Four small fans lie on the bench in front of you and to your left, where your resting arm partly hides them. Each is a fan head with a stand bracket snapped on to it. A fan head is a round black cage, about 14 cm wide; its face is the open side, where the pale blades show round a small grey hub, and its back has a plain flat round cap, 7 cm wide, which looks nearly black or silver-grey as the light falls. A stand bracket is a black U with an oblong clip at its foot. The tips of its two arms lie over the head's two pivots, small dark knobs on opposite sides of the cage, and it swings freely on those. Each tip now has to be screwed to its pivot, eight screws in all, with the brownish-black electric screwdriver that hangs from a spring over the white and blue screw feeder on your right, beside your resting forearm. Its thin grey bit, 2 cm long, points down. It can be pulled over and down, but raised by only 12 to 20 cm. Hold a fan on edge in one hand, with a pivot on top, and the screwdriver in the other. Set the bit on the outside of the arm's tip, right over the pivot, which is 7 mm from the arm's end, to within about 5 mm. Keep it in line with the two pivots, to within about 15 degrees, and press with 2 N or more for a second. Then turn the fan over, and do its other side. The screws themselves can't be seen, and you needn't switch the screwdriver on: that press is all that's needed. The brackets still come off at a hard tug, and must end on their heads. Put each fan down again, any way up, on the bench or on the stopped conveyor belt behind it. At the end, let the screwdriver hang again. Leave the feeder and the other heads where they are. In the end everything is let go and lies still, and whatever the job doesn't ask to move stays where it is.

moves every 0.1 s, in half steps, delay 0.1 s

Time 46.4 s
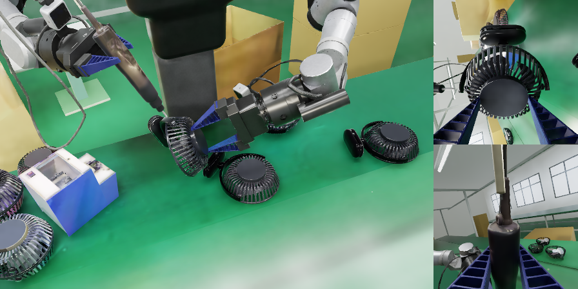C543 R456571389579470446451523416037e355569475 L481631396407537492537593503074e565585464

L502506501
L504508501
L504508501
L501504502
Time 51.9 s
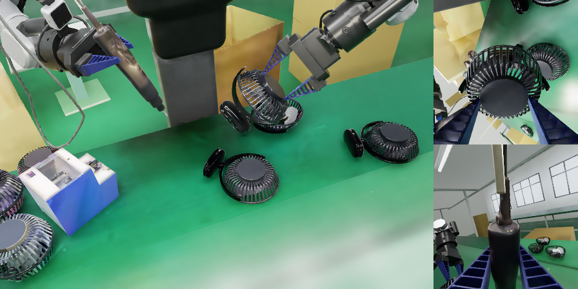C543 R456571390579470446451523416037e355568476 L527616422429570499564564457074e591557489

L562510543490508485490
L564510544490508485490
L564510546490508485490
L562508545490510485490
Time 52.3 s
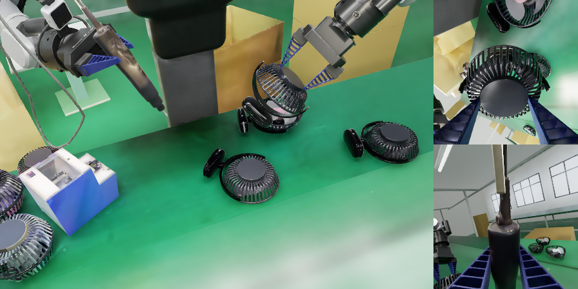C543 R456571390579470446451523416037e355568476 L538616431436577497566553447074e593551499

L562508543491508483490
L562508543491508483490
L562508545490508485490
L562508545492508485490
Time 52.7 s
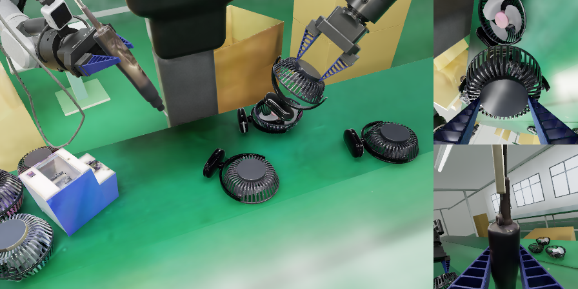C543 R456571390579470446451523416037e355568476 L550616439444583495567541438074e594542508

L564508546492508485490
L562506543490508485490
L564508546491506483490
L563510548492506483490
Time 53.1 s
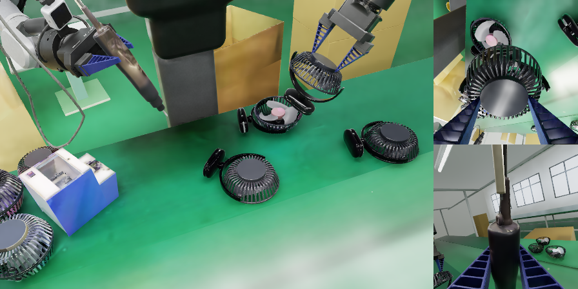C543 R456571390579470446451523416037e355568476 L561616447452587491565528430074e592533516

L562522550492508485490
L561530547492508485490
L552546543494506484490
L544556536492506483490
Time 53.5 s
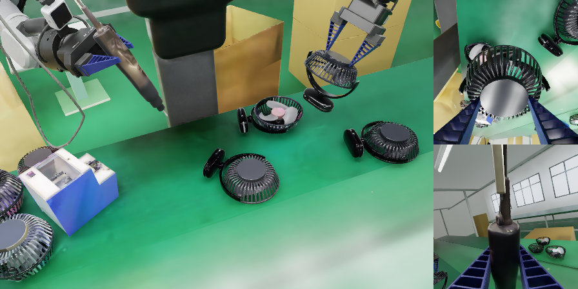C543 R456571390579470446451523416037e355568476 L572619454461591486562515423074e588524521

L526540526497504491490
L517538520498504491490
L513544512495506490490
L508548515497504491490
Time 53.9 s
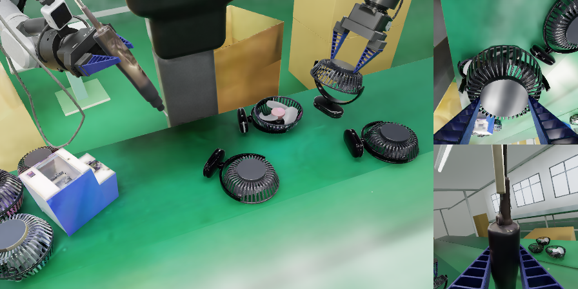C543 R456571390579470446451523416037e355568476 L576627457467593482560506420074e588524522

L508532515500502494490
L507526512
L508528509499502496490
L508528509
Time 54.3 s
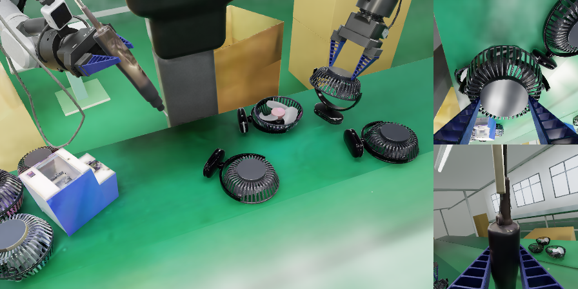C543 R456571390579470446451523416037e355568476 L576633457469593481558503419074e588525521

L507522511
L507520511501500496490
L510518509
L505518512
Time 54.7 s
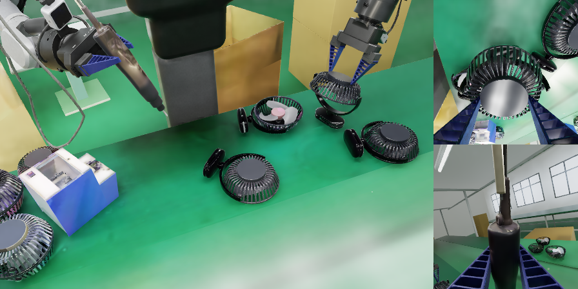C543 R456571390579470446451523416037e355568476 L577636457471593480557500418074e589527521

L505520510501502496490
L507516511
L505510510
L507508511
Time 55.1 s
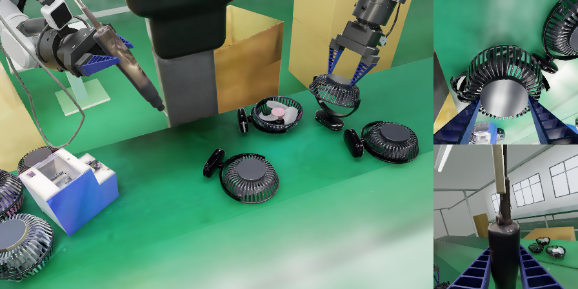C543 R456571390579470446451523416037e355568476 L576638457471594480556499417074e590528521

L507508511
L507508511
L508506509
L507504506
L505504506
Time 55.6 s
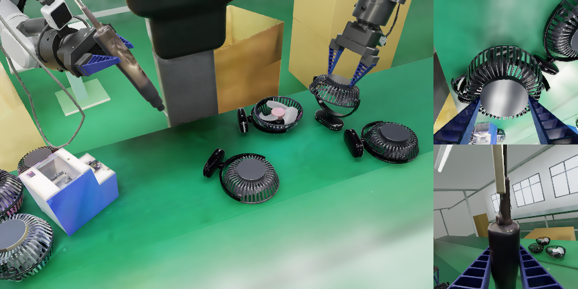C543 R456571390579470446451523416037e355568476 L577638458471594480556500417074e589528521

L503504505
L503504503
L527504521506500493490
L550504536511500484490
L564504546511498483490
L560504545508500488490
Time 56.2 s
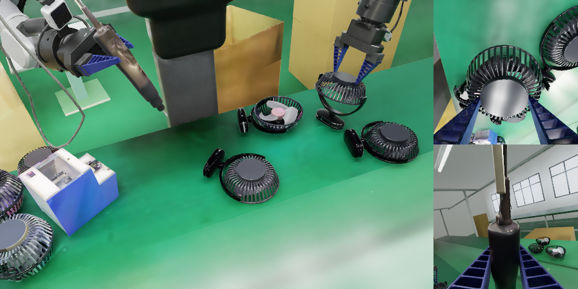C543 R456571390579470446451523416037e355568476 L583639462477596484556500417074e589527521

L560504543507498490490
L560506543509498490490
L558514542510500488490
L558520542510500488490
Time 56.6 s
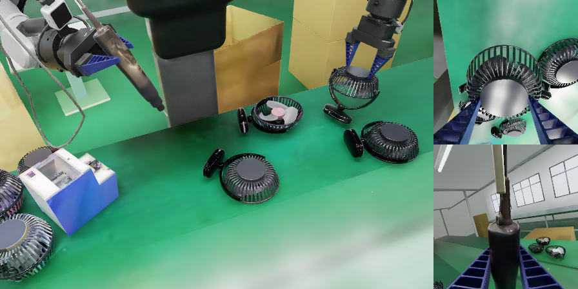C543 R456571390579470446451523416037e355568476 L594640470485598489556500417074e588525522

L553528539510498488490
L551536538510498488490
L542544533508500488490
L539550530508500488490
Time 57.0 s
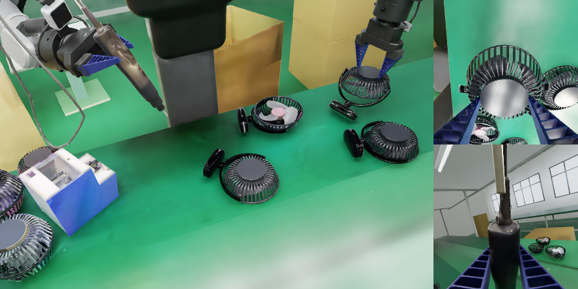C543 R456571390579470446451523416037e355568476 L605646477494600496556500417074e589528521

L529550523507498492490
L522546519506498495490
L517538513
L510522509
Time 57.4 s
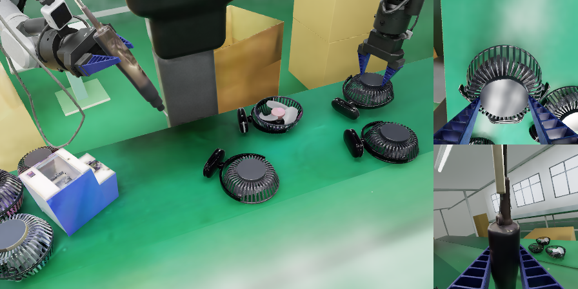C543 R456571390579470446451523416037e355568476 L610656481499600499557500418074e591535520

L508518507
L508520507
L508520509
L507516506
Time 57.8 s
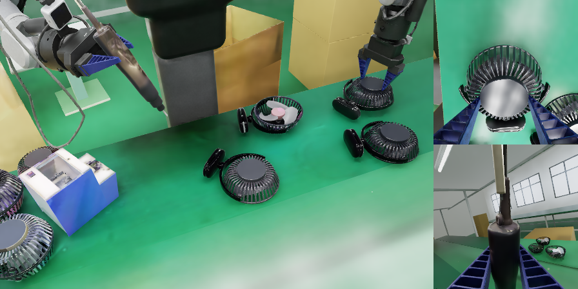C543 R456571390579470446451523416037e355568476 L612660482499600500557500418074e592539520

L507514506
L505514506
L505516506
L505514506
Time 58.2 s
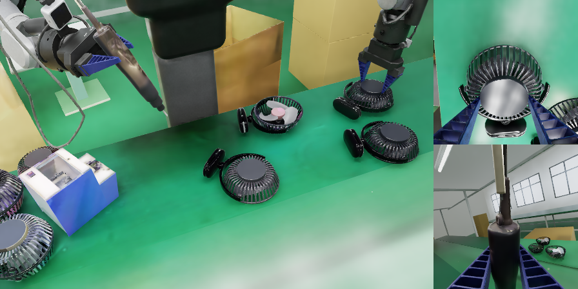C543 R456571390579470446451523416037e355568476 L613663483499600500557500418074e593541519

L505508506501500498517
L503502505501500498517
L501500504501500498515
L501500504
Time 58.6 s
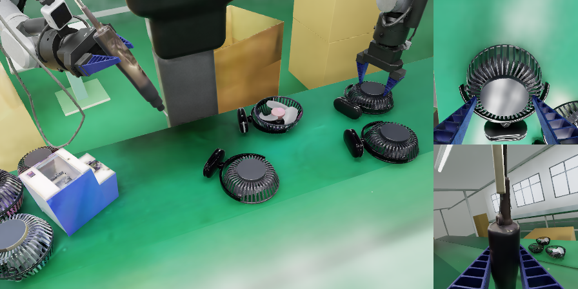C543 R456571390579470446451523416037e355568476 L613664483500600499557500418089e593542519

L501500504
L501500504
L501500504
L501500502
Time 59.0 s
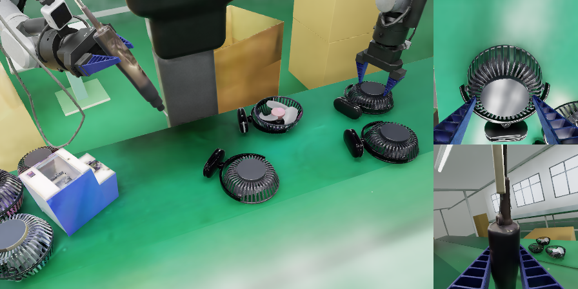C543 R456571390579470446451523416037e355568476 L613664483500600500557500418090e593542519

hold
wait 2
L493472494500504500500
L485444487500508500500
L470444468500512500500
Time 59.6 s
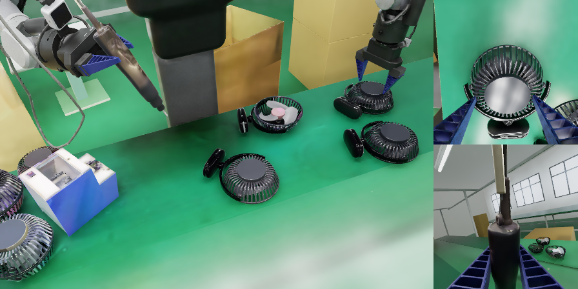C543 R456571390579470446451523416037e355568476 L612661484500600501555500417090e592539520

L452460457499514502500
L444478450498518501500
L446488449498518501500
L440498449498518501500
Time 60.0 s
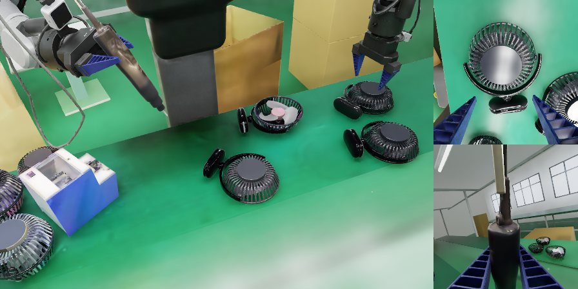C543 R456571390579470446451523416037e355568476 L604654477501600501547500412090e592535519

L441500447498518501500
L438500448499518502500
L441498447499516502500
L439498446498516501500
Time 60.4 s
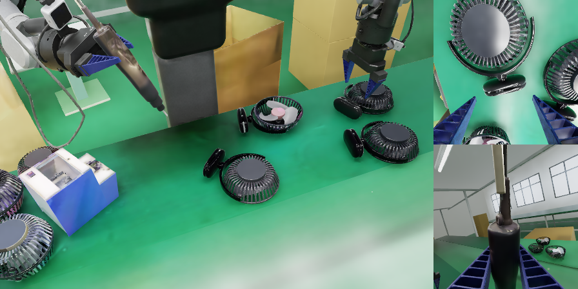C543 R456571390579470446451523416037e355568476 L593654467500600501536501407090e593539517

L441498447498518501500
L440498449499518502500
L443498448498518501500
L443498448498518501500
